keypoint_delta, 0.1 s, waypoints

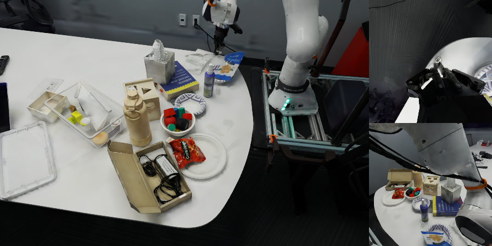R 192 829 1319, -12 99 -4, 22 -1 -97, 16. Camera 857, 0 74 67, 100 0 0

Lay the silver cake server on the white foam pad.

R494498499501500487494500518
